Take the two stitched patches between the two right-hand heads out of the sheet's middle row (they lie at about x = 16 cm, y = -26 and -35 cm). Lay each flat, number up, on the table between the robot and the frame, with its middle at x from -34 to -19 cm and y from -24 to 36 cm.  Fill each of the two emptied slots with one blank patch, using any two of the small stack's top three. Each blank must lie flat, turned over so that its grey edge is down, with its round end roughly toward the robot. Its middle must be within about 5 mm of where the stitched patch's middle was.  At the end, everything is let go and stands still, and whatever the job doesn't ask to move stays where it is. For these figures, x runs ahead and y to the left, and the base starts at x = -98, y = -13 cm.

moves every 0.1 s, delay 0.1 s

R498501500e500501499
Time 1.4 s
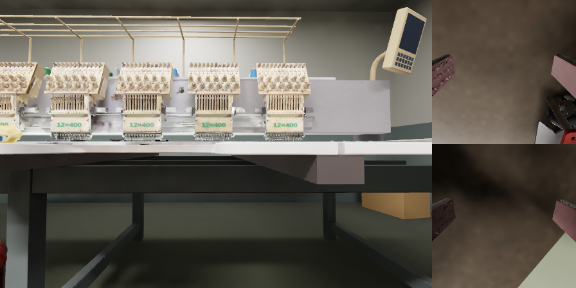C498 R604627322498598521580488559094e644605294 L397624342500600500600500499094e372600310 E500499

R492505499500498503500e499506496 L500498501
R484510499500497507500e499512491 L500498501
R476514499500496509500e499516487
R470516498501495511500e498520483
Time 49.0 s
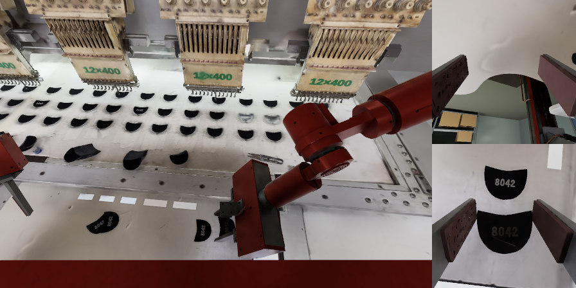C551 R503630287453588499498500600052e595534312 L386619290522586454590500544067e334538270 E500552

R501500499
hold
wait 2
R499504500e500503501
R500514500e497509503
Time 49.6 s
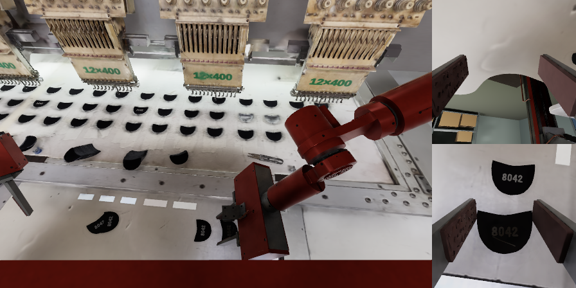C551 R503630287453588499497500600052e595534312 L386619290522586454590500544067e334538270 E500552

R500516500e497510503
R500508500e498504501
hold
hold
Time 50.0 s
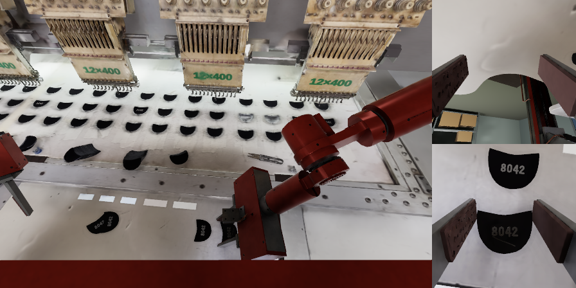C551 R503634287453588499497500600052e595537313 L386619290522586454590500544067e334538270 E500552

hold
hold
R500500499500500500515
R500500499500500500515
R500499500500500500505
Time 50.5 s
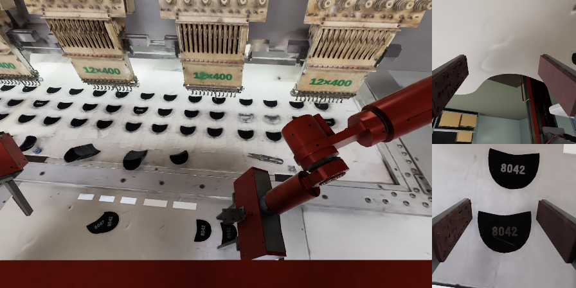C551 R503634287453588499498500600067e595536313 L386619290522586454590500544067e334538270 E500552

hold
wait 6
R500491505e506496499
R501473511e514487496
R501469511e515484495
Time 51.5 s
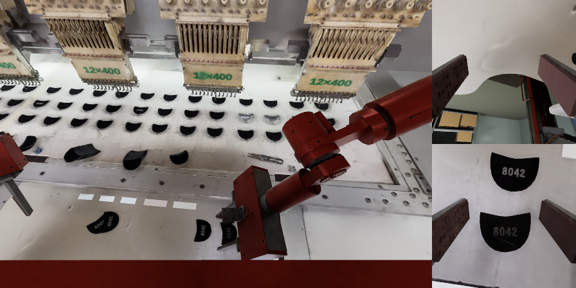C551 R503629288453588498496500600067e596535312 L386619290522586454590500544067e334538270 E500552

R501484506e508492497
R500496501
hold
hold
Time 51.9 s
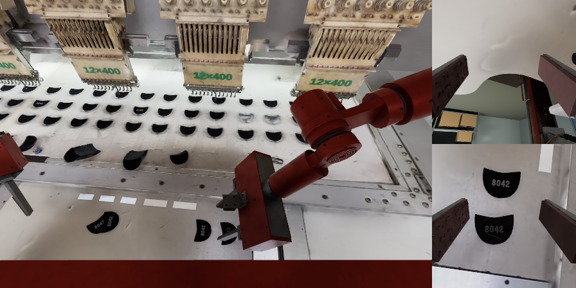C551 R503625290453588499497500600067e599532311 L386619290522586454590500544067e334538270 E500552

hold
R500500501499502501500e502501500
R499498503495507501500e504501500
R497495506491513501500e506502500
R496493509486519502500e509503500
R494491512482525503500e512503500
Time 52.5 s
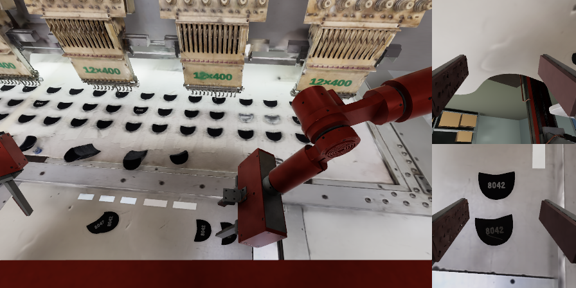C551 R502623293451587496515513598067e602533312 L386619290522586454590500544067e334538270 E500552

R492488517479530504500e513504500
R492486521476533505500e515505500
R492483527474536505500e517505499
R491479532471538506500e517506499
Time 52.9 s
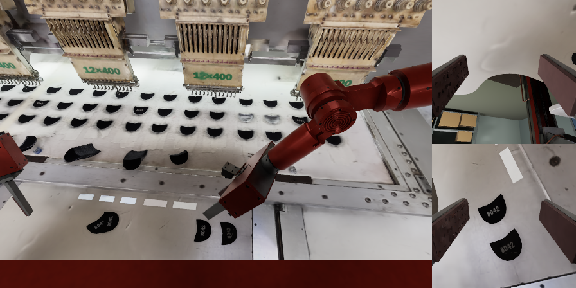C551 R499617302442581493557546568067e608535311 L386619290522586454590500544067e334538270 E500552

R492477537470539507500e518506498
R495476544468540508500e519506498
R498474549468540510500e520506497
R501473554468540511500e519506496
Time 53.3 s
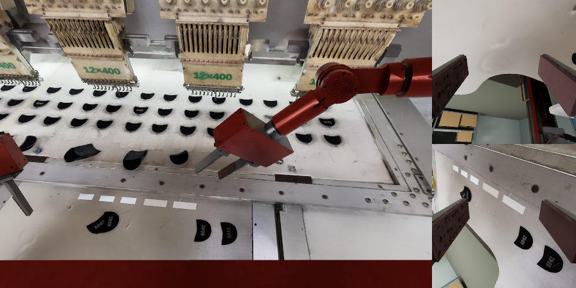C551 R496606320428569496570572497067e615537310 L386619290522586454590500544067e334538270 E500552

R506474557468538511500e518506496
R510474558469536512500e517506496
R514476556471533513500e517506496
R518479554473530513500e515505496
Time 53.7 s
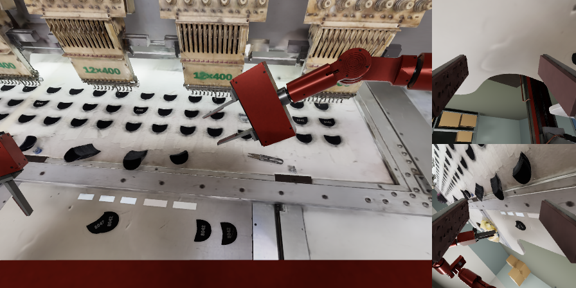C551 R499595344417556509536564433067e622540309 L386619290522586454590500544067e334538270 E500552

R520481550476527512500e513504496
R520485543480523511500e511504496
R518488535484518509500e509503497
R514491525489512507500e506502498
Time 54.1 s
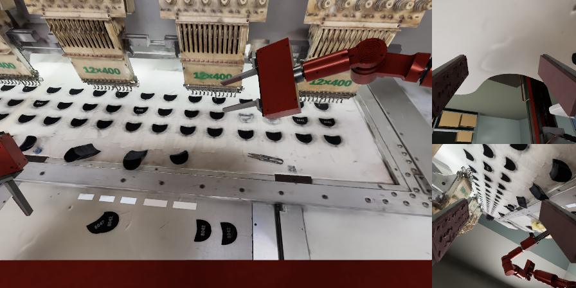C551 R508588363414547522499542409067e627541307 L386619290522586454590500544067e334538270 E500552

R509496515494507504500e504501499
R504499506497503501500e502500499
hold
hold
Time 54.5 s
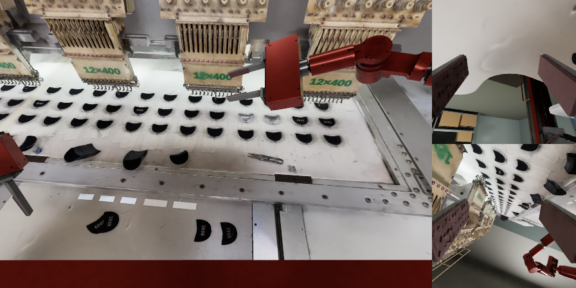C551 R510586367414545525492536407067e628542307 L386619290522586454590500544067e335537271 E500552

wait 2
L499500502500500501500e501498502
L496500508501500506500e505494507
L492501516503501511500e511490515
L489501525506501516500e517486522
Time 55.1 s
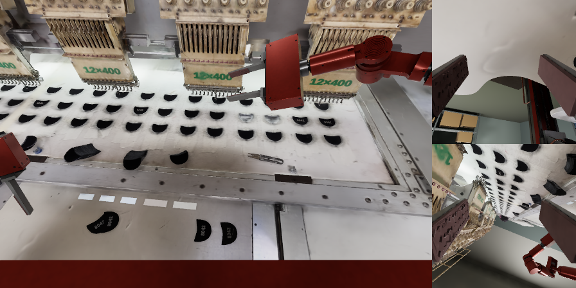C551 R510586367414545525492536407067e628542307 L384619292514588455590507543067e338535275 E500552

L490500533508501520500e524483528
L493499542510502522500e532482534
L500497550513503522500e539483538
L511496554516505522500e546486539
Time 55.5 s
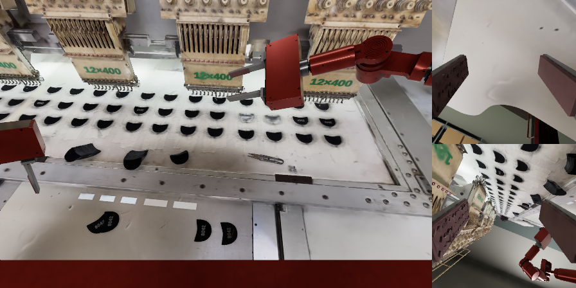C551 R510586367414545525492536407067e628542307 L381618310484594470585529545067e351529288 E500552

L524495557518507520500e553489540
L539495558520508517500e559494538
L554497555522509513500e562499535
L569500548522510508500e566504530
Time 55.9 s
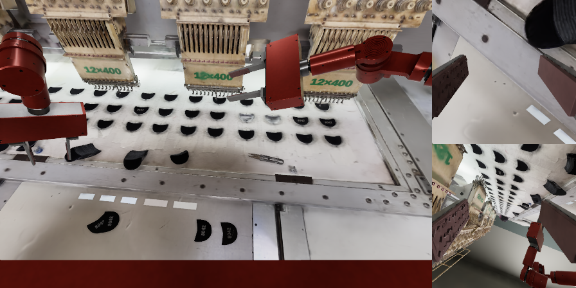C551 R510586367414545525491536407067e629542307 L397617335458591503580536547067e375526303 E500552

L581502538520511503500e566509525
L589504526519511499500e565513519
L593507513517511496500e562515513
L592509502514512493500e559516507
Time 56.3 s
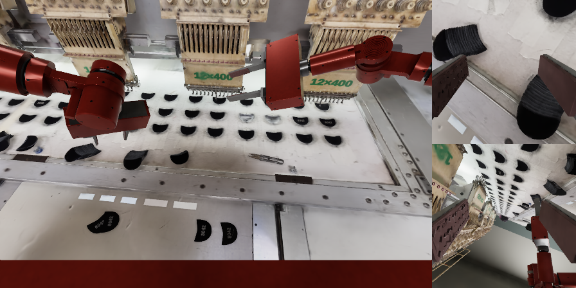C551 R510586367414545525491536407067e629542307 L435618348461585536587522543067e401530311 E500552

L586508493511510491500e551515502
L576507487509508491500e545515499
L562506484506507492500e537513497
L544504485503505494500e525509497
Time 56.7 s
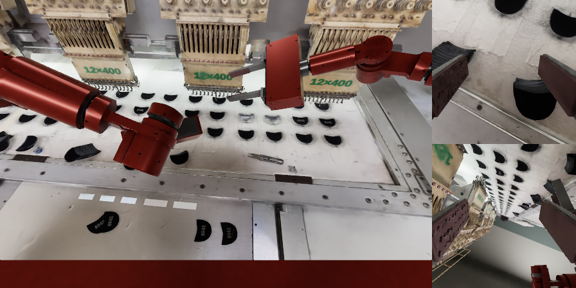C551 R510586367414545525491536407067e629542307 L467621344478583552594504533067e420536312 E500552

L526503490502503497500e515506498
L509501497e505502499
hold
hold
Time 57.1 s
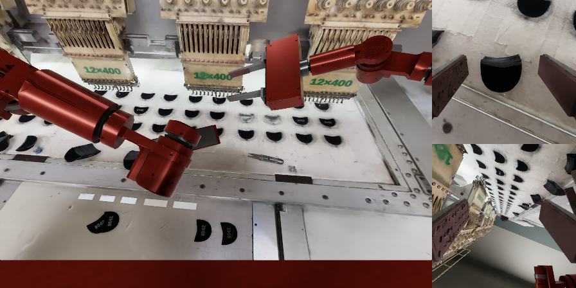C551 R510586367414545525491536407067e629542307 L474622341482582553595501531067e426538312 E500552

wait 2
L499509500500501500500e499505502
L498527498500504500500e498514504
L497530497500504500500e498515504
L498515498e499507502
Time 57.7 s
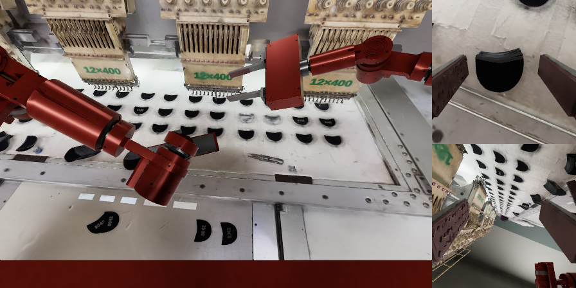C551 R510586367414545525491536407067e629542307 L474630341484582554596501528067e426541312 E500552

L499503499
hold
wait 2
L500500500500500500495
L500500500500500500495
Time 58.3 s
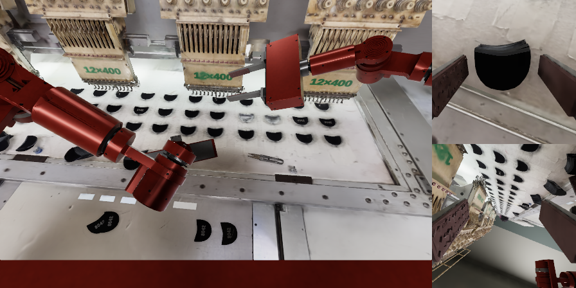C551 R510586367414545525491536407067e629542307 L473631340484582554596501527065e426543313 E500552

L500500500500500500495
L500500500500500500495
L500500500500500500495
L500500500500500500495
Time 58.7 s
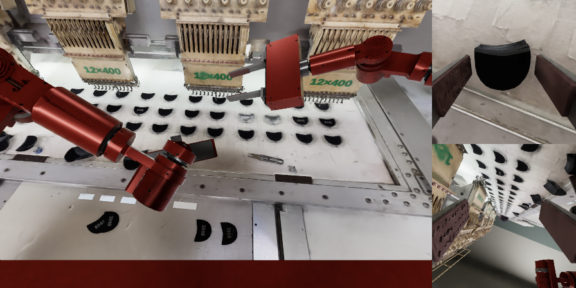C551 R510586367414545525491536407067e629542307 L473631340484582554596501527059e426543313 E500552

L500500500500500500495
L500500500500500500495
L500500500500500500495
L500500500500500500495
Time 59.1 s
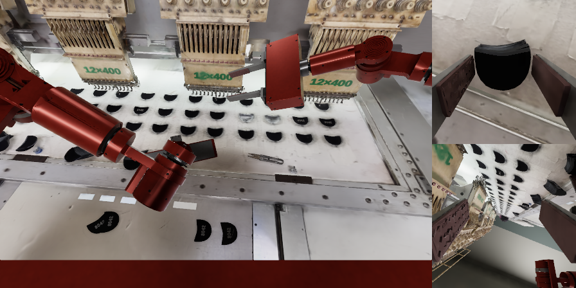C551 R510586367414545525491536407067e629542307 L473631340484582554596501527053e426543313 E500552

L500499500500500500495
L500500500500500500495
L500500500500500500495
L500499500500500500495
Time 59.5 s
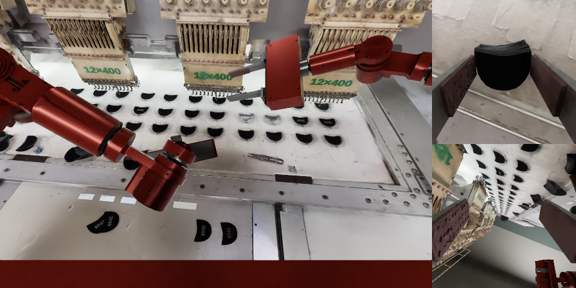C551 R510586367414545525491536407067e629542307 L473631340484582554596501527051e426542313 E500552

L500494499500500500507
L500488498
L501486498
L501486498
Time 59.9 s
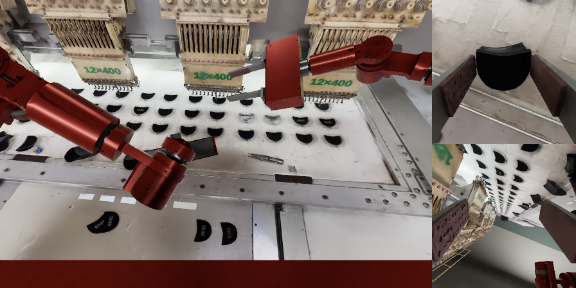C551 R510586367414545525491536407067e629542307 L474627340484582554596500528051e425541313 E500552

L501486497e497500501
L501486497e496501501
L501492498
L500497500
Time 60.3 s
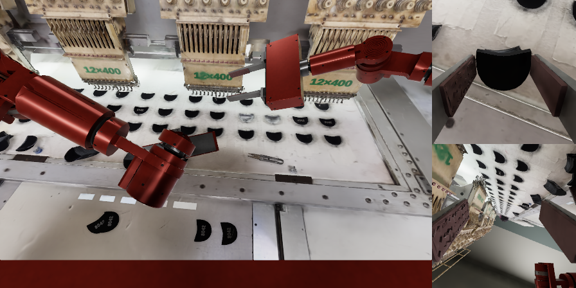C551 R510586367414545525491536407067e629542307 L474622339484582554596500527051e424540312 E500552

hold
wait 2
L503502498496498497500e495502502
L512506494487492487500e482507505
L526504492477484474500e467514509
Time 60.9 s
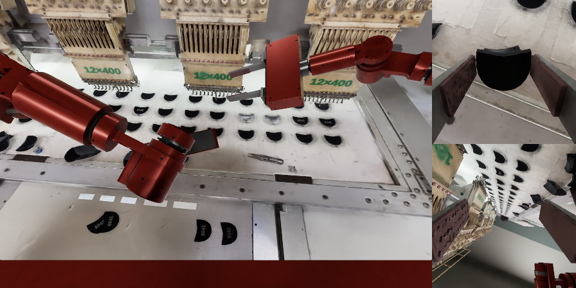C551 R510586367414545525491536407067e629542307 L476623337489588546594495532051e419542313 E500552

L540493495469479463500e455521509
L547471508467475454500e447527507
L543445529468472448500e443530502
L527425553472471446500e444530497
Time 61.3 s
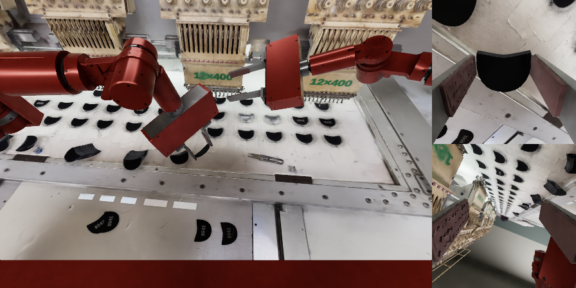C551 R510586367414545525491536407067e629542307 L496611341543590506560466572051e401551316 E500552

L503420568479472452500e452527493
L486432565486476463500e464522492
L483458543492485477500e478513494
L492485517497494491500e491505497
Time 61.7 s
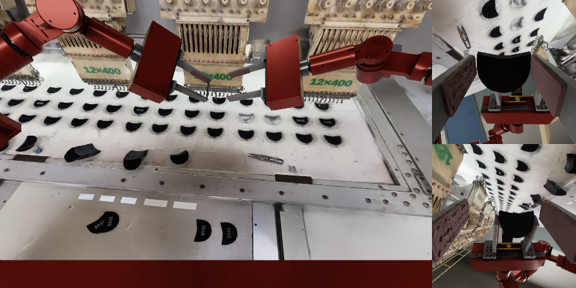C551 R510586367414545525492536407067e628542307 L493583367583554512510465593051e384560314 E500552

L499497503
hold
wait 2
R491500501e493500503
R475501502e479499508
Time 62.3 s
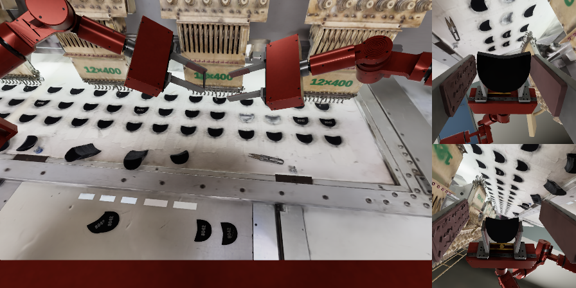C551 R510587368415545526491536407067e627542307 L493582367584553512509465593051e383561313 E500552

R471500501e477498509
R486500500e488499504
R497500500
hold
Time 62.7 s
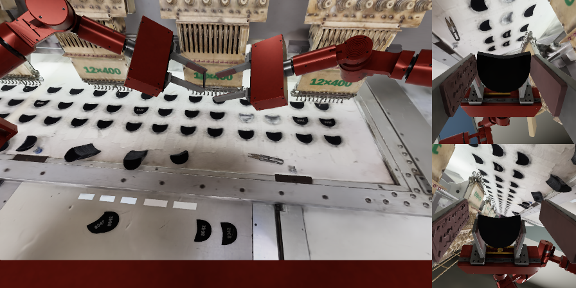C551 R501587367414545525492536407067e620541310 L493582367584553512509465593051e383561313 E500552

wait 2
R492500503e492499502
R478500507e478499507
R475499506e475499507
R486499501e487499503
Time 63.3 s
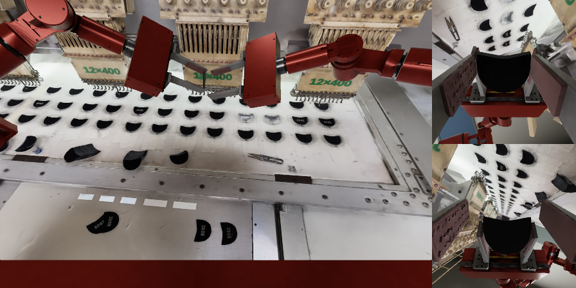C551 R495587370414545525492536407067e616541311 L493582367584553512509465593051e382561313 E500552

R496500499
hold
hold
hold
R500500500500500500481
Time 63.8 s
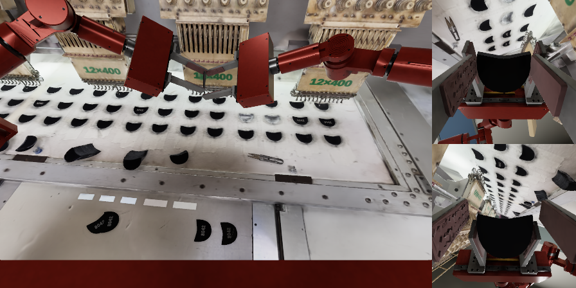C551 R494587369414545525492536407067e614541312 L493582367584553512509465593051e383561313 E500552

R500500500500500500481
R500499500500500500493
hold
hold
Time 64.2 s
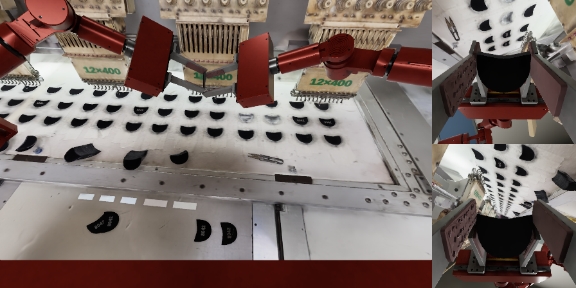C551 R494587369414545525492536407052e614541312 L493582368584553512509465593051e383561313 E500552

hold
R500500500500500500506
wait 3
L500500500500500500516
L500500500500500500516
L500500500500500500506
hold
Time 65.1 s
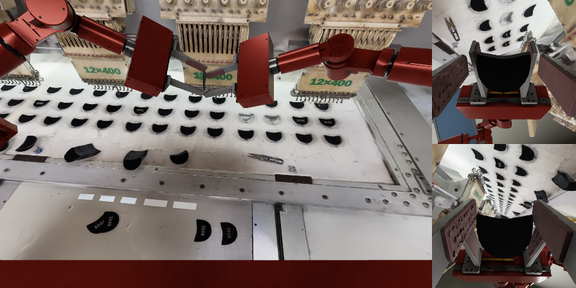C551 R494587369414545525492536407052e614541312 L493582368584553512509465593067e381561313 E500552

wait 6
L486496500e491498497
L461488500e474496491
L457486499e472496490
L478492500e487498495
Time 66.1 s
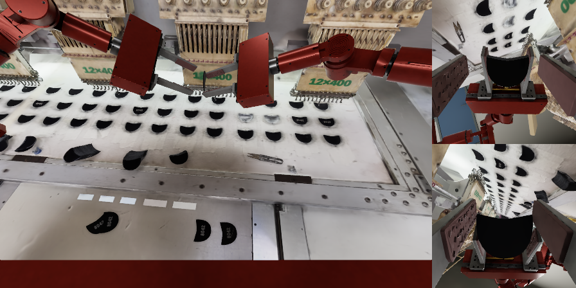C551 R494587369414545525492536407052e614541312 L481580368584553512508466594067e377560311 E500552

L496498499
hold
hold
hold
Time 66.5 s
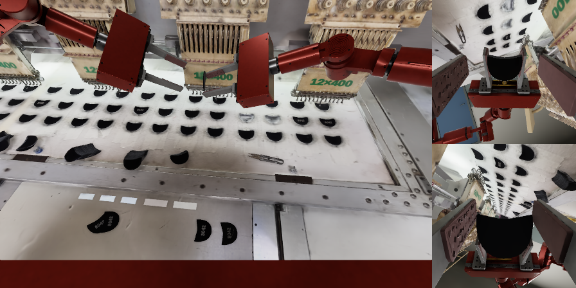C551 R494587369414545525492536407052e614541312 L480579367584553512508466594067e374560310 E500552

hold
R500501500501499499500e499499500
R498503499504497497500e497500501
R496506498507495495500e494501502
R495511497510493492500e491501502
R495515497512491489500e488502503
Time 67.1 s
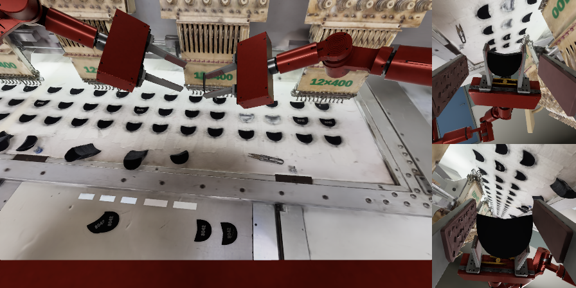C551 R493589370416549525500545411052e611541312 L480579367584553512508466594067e374560310 E500552

R495518498514488487500e485503503
R497522500516487485500e483503503
R500526502518487483500e482503503
R503529506518486481500e480504503
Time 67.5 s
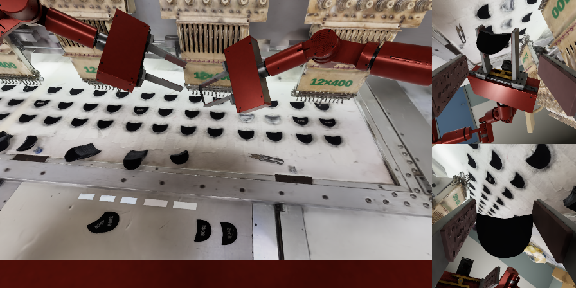C551 R492599370425562523528562427052e604543314 L480579367584553512508466594067e374560310 E500552

R507529510518486479500e477504502
R511529512517487478500e477504502
R516529515516488477500e477505501
R521528518516488476500e476505500
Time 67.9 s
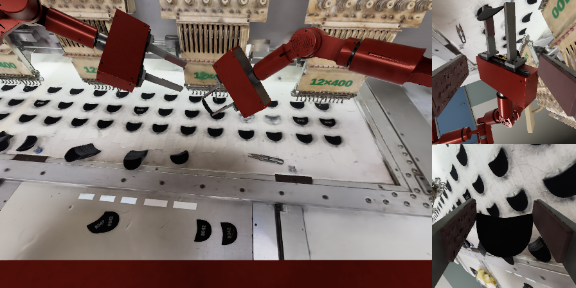C551 R497612376443577528562562452052e595545314 L480579367584553512508466594067e374560310 E500552

R525525520515489475500e476505499
R528521520512491475500e476505499
R529517519510492475500e476505498
R531514518509494476500e478504497
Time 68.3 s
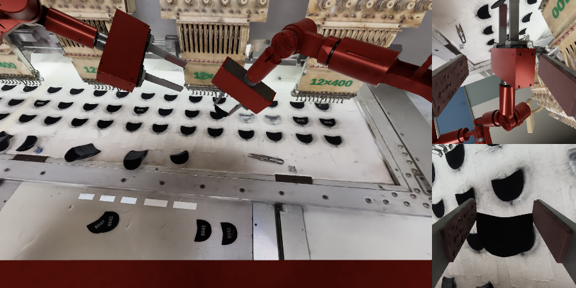C551 R510621385471588538587541474052e586547314 L480579367584553512508466594067e374560310 E500552

R532510516508495478500e481503497
R530506513506496480500e483503497
R528504511504497481500e484504497
R524502508503497484500e486503497
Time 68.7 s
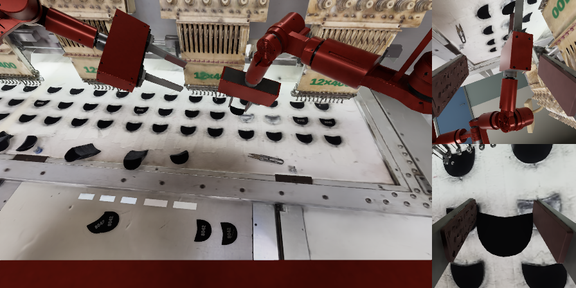C551 R523624391496589545597514482052e578548313 L480579367584553512508466594067e374560310 E500552

R520501505502498488500e491501498
R515500503502499491500e493501498
R509499501501500494500e495501499
R503499500e497500499
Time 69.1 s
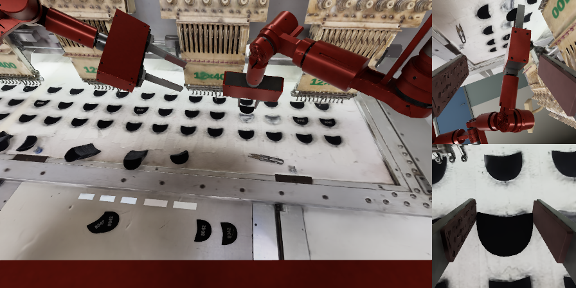C551 R530624393508588547599500484052e575549312 L480579367584553512508466594067e374560310 E500552

hold
hold
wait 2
R501509501e501505501
R501524503500499500500e499514501
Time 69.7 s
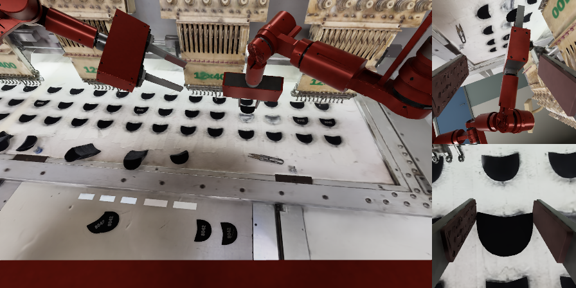C551 R530626392509588547599499483052e574551312 L480579367584553512508466594067e374560310 E500552

R500527503e499514501
R500514500e500507500
R500503499
hold
